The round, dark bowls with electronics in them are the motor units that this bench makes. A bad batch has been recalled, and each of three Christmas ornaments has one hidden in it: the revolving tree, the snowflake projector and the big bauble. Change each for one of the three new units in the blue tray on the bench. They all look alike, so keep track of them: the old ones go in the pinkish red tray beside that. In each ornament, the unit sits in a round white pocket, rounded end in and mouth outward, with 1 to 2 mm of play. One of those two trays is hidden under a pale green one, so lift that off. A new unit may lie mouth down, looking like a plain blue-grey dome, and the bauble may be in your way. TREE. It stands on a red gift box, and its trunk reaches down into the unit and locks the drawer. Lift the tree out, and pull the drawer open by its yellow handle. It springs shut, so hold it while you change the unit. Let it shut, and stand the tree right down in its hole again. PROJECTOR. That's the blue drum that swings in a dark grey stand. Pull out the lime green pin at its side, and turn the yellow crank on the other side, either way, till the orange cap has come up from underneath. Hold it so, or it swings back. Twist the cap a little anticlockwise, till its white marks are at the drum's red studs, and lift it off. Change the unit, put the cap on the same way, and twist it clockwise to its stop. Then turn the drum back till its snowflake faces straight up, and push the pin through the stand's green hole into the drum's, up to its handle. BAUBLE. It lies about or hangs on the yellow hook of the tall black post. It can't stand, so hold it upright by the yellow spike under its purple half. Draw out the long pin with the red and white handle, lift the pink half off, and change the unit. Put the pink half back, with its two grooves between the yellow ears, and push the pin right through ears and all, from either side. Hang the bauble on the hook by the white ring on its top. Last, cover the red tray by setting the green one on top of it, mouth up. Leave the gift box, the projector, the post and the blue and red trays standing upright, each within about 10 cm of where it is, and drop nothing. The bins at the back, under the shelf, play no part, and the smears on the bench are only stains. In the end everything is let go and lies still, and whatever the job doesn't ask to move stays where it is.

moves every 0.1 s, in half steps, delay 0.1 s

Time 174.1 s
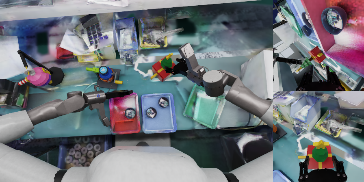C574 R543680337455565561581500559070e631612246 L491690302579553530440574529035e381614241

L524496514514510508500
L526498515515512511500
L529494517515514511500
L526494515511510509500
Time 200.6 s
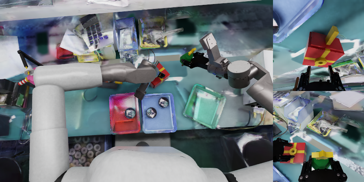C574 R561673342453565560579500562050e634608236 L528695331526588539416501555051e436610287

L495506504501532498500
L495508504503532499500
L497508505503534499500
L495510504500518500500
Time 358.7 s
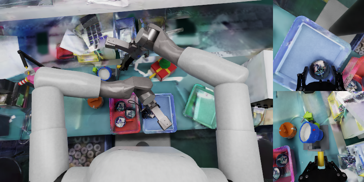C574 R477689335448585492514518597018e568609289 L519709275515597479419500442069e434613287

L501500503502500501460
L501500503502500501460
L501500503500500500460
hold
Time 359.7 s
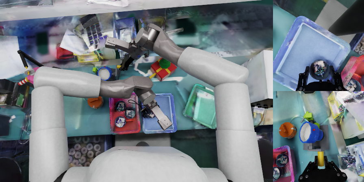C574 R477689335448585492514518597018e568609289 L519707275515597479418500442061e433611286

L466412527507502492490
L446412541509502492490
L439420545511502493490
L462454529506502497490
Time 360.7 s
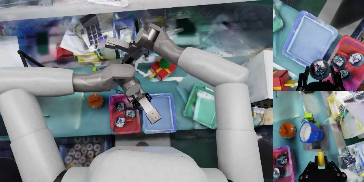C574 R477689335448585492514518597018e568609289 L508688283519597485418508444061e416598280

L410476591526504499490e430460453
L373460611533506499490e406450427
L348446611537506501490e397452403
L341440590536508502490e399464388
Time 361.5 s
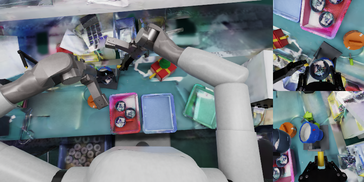C574 R477689335448585492514518597018e568609289 L461672313519596522411527463061e387588249

L483490502e490504478
hold
hold
hold
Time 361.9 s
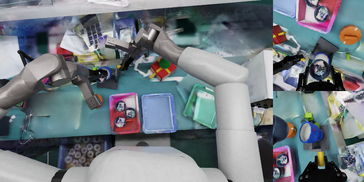C574 R477689335448585492514518597018e568609289 L456670314520595525411528464061e384590244

hold
L498514508504502500490e501506503
L490546529511504504490e502516513
L486574536515506506490e505524524
L490568524510506506490e504522521
L497538505e503512511
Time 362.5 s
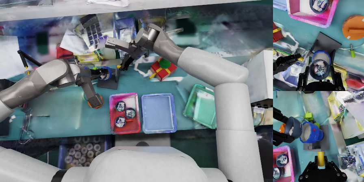C574 R477689335448585492514518597018e568609289 L454679320518592533409529470061e384592246

L500512500
hold
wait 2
L501502503
L501506503503500499490
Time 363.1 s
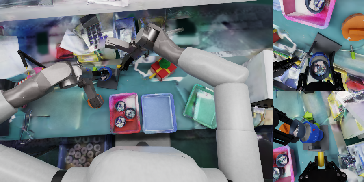C574 R477689335448585492514518597018e568609289 L454682320518593533408528471061e384593247

L501508503
L500510500
L500510500501500498490
L499508502
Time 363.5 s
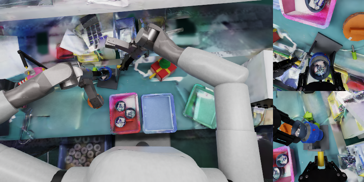C574 R477689335448585492514518597018e568609289 L454683321518592535409529472061e384594247

L497508501
L499508502
L501508503
L501506503e501512503
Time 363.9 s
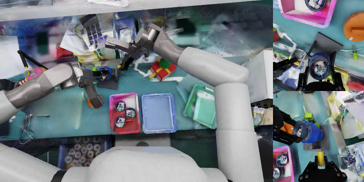C574 R477689335448585492514518597018e568609289 L454684322519592535409530472061e384594247

L499506502e499512502
L499508502
L498506503
L500506504
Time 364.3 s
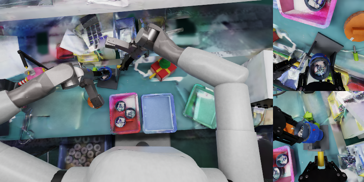C574 R477689335448585492514518597018e568609289 L454685322519592535409529472061e384596248

L501506503
L501506503
L501506503
L500508504
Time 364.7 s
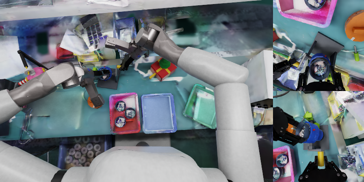C574 R477689335448585492514518597018e568609289 L455686323519592535409530472061e385596249

L501508503
L499508502
L501508503
L499506502
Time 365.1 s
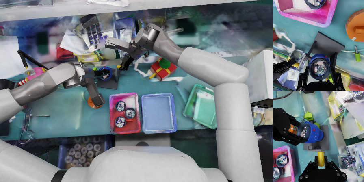C574 R477689335448585492514518597018e568609289 L455687324519592535409530472061e385596249

L500500500
hold
L498500499
L499498497
L498496496
L499496497
L498498499
hold
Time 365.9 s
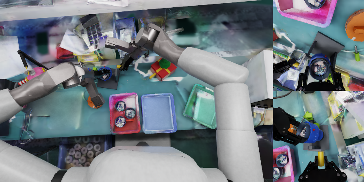C574 R477689335448585492514518597018e568609289 L455687323519592535409530472061e385596249

hold
L498500499500500500514
L498500499500500500510
L501500498500500500508
hold
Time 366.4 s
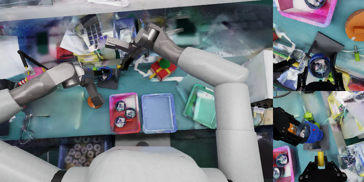C574 R477689335448585492514518597018e568609289 L454686323519592535409530472068e385596249

hold
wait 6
L499484490
L496470479
L497430482
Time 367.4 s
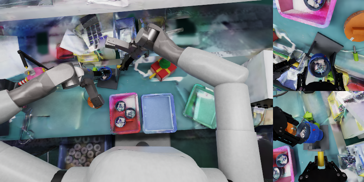C574 R477689335448585492514518597018e568609289 L454686322518592535409529471069e385596248

L495400488
L493384489498490492466
L487388479490478485466
L479392469489472482478
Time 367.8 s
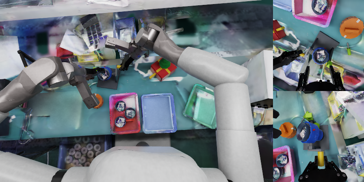C574 R477689335448585492514518597018e568609289 L452667316520593531412531465050e381594239

L473396463491472483494
L483438478497484489500
L496476500
hold
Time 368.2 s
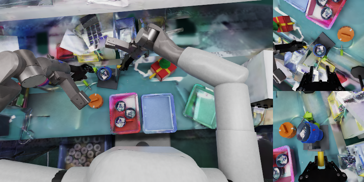C574 R477689335448585492514518597018e568609289 L449652311524593529421536451036e379596231

hold
hold
L506512494493494492500e499504497
L519546479479478469500e494520487
L525586466458454445500e490540469
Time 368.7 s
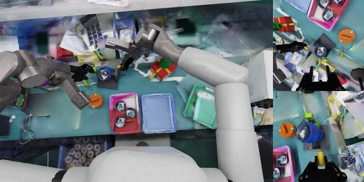C574 R477689335448585492514518597018e568609289 L450653310529592527425539446036e378597229

L514616460442428432500e489552455
L488636461434408434500e491550439
L453652454433400445500e495540430
L427654446436404463500e500526428
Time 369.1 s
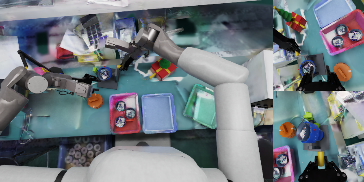C574 R477689335448585492514518597018e568609289 L453675303559579518486532406036e377605220

L420638439447420481500e502516441
L444592453466450492500e503508460
L475540476486480496500e500502484
L494510494
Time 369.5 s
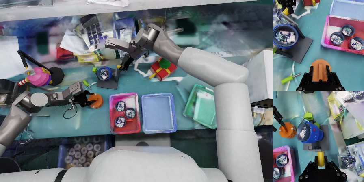C574 R477689335448585492514518597018e568609289 L441697294560577522534500406036e377609210

hold
hold
hold
L498508499
L498514499
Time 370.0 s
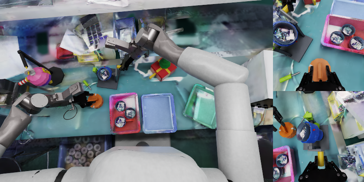C574 R477689335448585492514518597018e568609289 L440697294560577523535500406036e377609210

L498518496
L499512497
L499512497
L501512498
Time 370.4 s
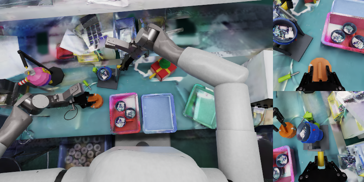C574 R477689335448585492514518597018e568609289 L440700294560576523536500407036e376608211

L499514497
L501512498
L501510498
L501510498
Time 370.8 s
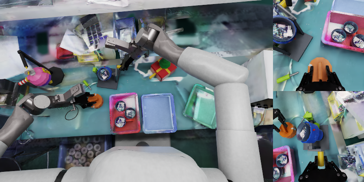C574 R477689335448585492514518597018e568609289 L440702294560576523536500407036e376608212

L498510499
L498510499
L501510498
L501510498
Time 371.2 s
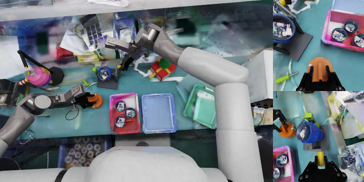C574 R477689335448585492514518597018e568609289 L440703294560576523536500407036e376608213

L499510497
L499510497
L501510498
L501510498
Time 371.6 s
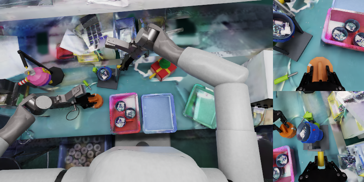C574 R477689335448585492514518597018e568609289 L440705294560576523536500407036e376608214

L501508498
L499506497499498502464
L500502500500498500464
L501502498498500499477
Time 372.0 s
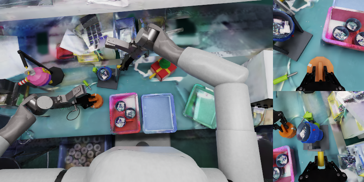C574 R477689335448585492514518597018e568609289 L440706294560577524536500407017e376608215

L499502497498500499489
L501502498500502500489
L501502498500500500489
hold
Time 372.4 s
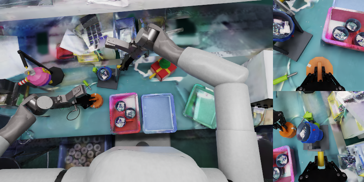C574 R477689335448585492514518597018e568609289 L440706294560576523536500407012e376608215

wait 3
L499488497
L499476497
L507434511513502498490
L515398522526504499490
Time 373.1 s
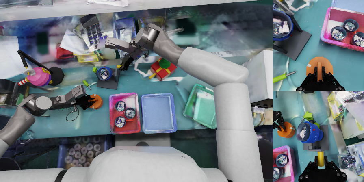C574 R477689335448585492514518597018e568609289 L440705292560577522537498407012e376608213

L524390535536504498490
L531396541540504495490
L537406544540504495490
L538412545541506496490e504498486
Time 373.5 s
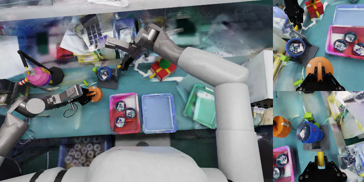C574 R477689335448585492514518597018e568609289 L445684298562569538534520408012e378610201

L539424548541506496490e500494500
L537440544539506497490
L528470535527504497490
L517494526515504497490
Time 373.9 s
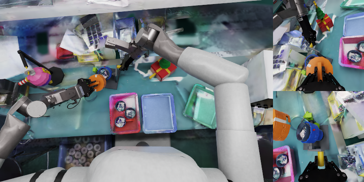C574 R477689335448585492514518597018e568609289 L452671308565555553532544416012e378610201

L510506522510502499490
L506506522510502499490
L508506518509502501490
L506506517509502501490
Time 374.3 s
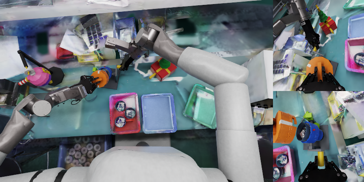C574 R477689335448585492514518597018e568609289 L454672312566550556531550419012e377609206

L507504516507502500490
L503502511
L502502508
L502504508
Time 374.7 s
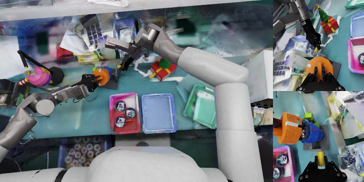C574 R477689335448585492514518597018e568609289 L455673315566548558531553421012e377608210

L502506508
L502504508
L500504507
L500502507
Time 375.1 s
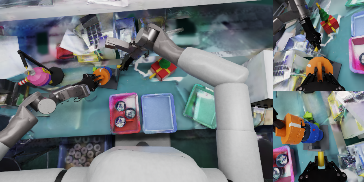C574 R477689335448585492514518597018e568609289 L455675316566548558530553421012e376608212

L500502507
L502502508
L502502508
L501502505
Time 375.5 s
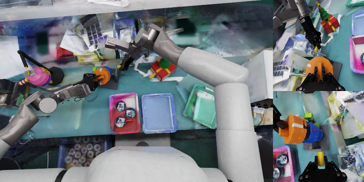C574 R477689335448585492514518597018e568609289 L455676317566548558530553421012e376608214

L501502505
L500502507
L502502508
L502502508
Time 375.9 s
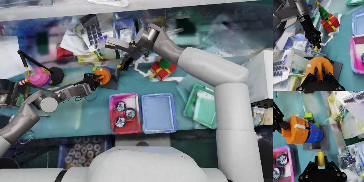C574 R477689335448585492514518597018e568609289 L455677317566548557530553421012e376608216

L503502506
L501500505
L500496504
L501496503
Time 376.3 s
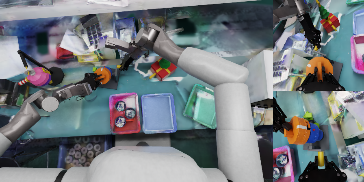C574 R477689335448585492514518597018e568609289 L455679318566548557530553421012e376607218

L501494503
L501494503
L501494503
L501496503
L501496503
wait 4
L501500503
L500500504496502500490
L499502506
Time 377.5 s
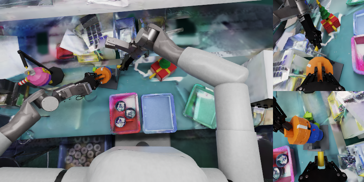C574 R477689335448585492514518597018e568609289 L455678319567548557530553421012e376607218

L499504506
L501506503
L501508503
L501512503
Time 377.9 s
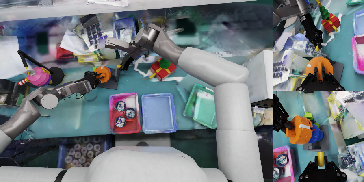C574 R477689335448585492514518597018e568609289 L455678320567548556530552420012e376607220

L501512503
L500500500500500500490
L500500500
hold
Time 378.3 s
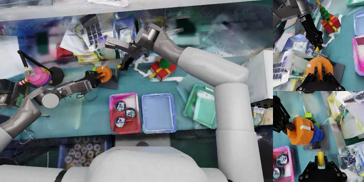C574 R477689335448585492514518597018e568609289 L456678321568547556530552420012e376607222

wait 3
L499504502
hold
hold
L497504501
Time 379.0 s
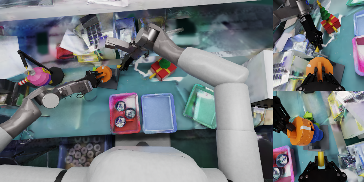C574 R477689335448585492514518597018e568609289 L456678321568547556530552420012e376607222

L497504501
L497504501
L497504501
L497504501
L497504501
L497504498
L497506498
L496508495
L497508494
L496510495
L497510498
L497512501
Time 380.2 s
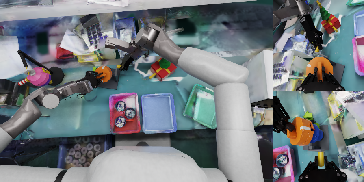C574 R477689335448585492514518597018e568609289 L456678320568547557530553420012e376607222

L498514503
L500500500500500500490
L500500500
hold
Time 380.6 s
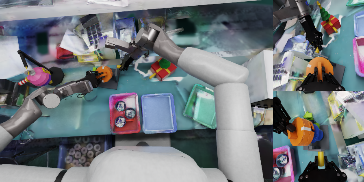C574 R477689335448585492514518597018e568609289 L457678321568547556530553420012e377607222

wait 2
L501502498
L499504497
L499504495
L500506493
L499506495
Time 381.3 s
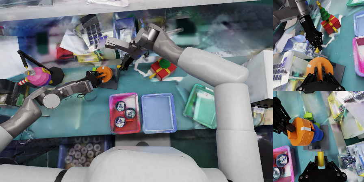C574 R477689335448585492514518597018e568609289 L457678321568547557530553421012e377607222

L499508497
L499508502
L498510503
L500500500
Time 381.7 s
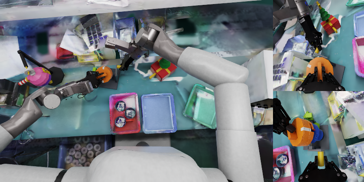C574 R477689335448585492514518597018e568609289 L458679321568546556530553421012e377607223

L500500500500500500490
hold
hold
hold
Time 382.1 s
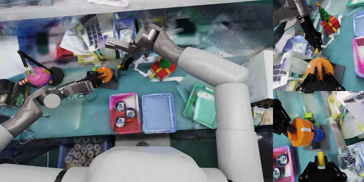C574 R477689335448585492514518597018e568609289 L458679321569546556529553420012e377607223

hold
hold
L499502502
hold
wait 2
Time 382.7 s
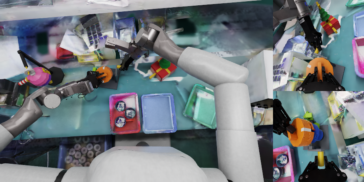C574 R477689335448585492514518597018e568609289 L458679321569546556529553420012e377607223

hold
L497504501499496497490
L496504500499492495490
L495506497499502502490
L493508496500512512490
L493506500500506507490
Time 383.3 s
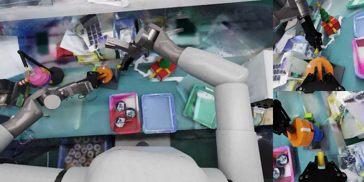C574 R477689335448585492514518597018e568609289 L458679320569546556529553420012e377607223

L496506502499494497490
L501506503499494497490
L505506503
L505502503
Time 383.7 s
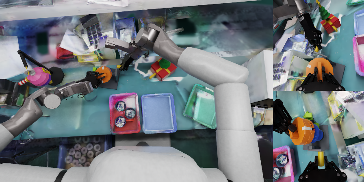C574 R477689335448585492514518597018e568609289 L457680321568546557530553421012e377607224

L503502502
L503504502
L505504503
L505504503
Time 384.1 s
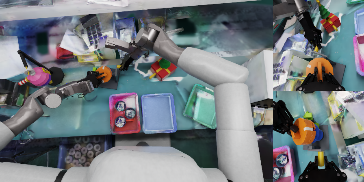C574 R477689335448585492514518597018e568609289 L457681322568547557529553421012e377607225

L505506503
L500500500
L500500500
L498500499
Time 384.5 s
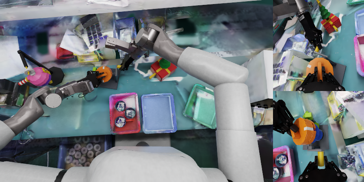C574 R477690335449585492514517597018e568609289 L457681322568546557530553421012e377607226

hold
hold
L503500499499496497490
L504498500500492493490
L500500500500500500490
